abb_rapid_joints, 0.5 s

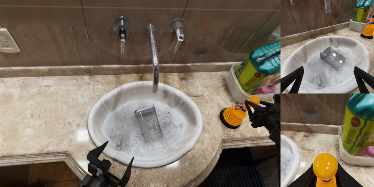R joints -34 38 6 -80 -43 10 47, 717 -391 165, 89 16 -42, 17 -98 -2, 29. L joints 13 -25 -23 117 32 1 -39, 560 104 143, 81 -54 -21, -55 -83 1, 94. Torso joints 100. Base. Camera 429 108 794, 46 -12 -88, -6 -99 10
T_ROB_R: MoveAbsJ [-33.8,37.9,6.4,-79.7,-42.9,10.2,47.3], vmax, fine, tool0;
T_ROB_R: g_MoveTo 29.2;
T_ROB_L: MoveAbsJ [13.2,-25.5,-22.8,117.2,31.8,1.1,-38.5], vmax, fine, tool0;
T_ROB_L: g_MoveTo 93.6;
Set_torso [100.0];
Set_base [0.0,0.0,0.0];

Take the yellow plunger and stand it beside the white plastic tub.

T_ROB_R: MoveAbsJ [-33.4,37.9,6.4,-79.3,-42.5,10.9,46.2], vmax, fine, tool0;
T_ROB_R: g_MoveTo 59.5;
T_ROB_L: g_MoveTo 94.6;
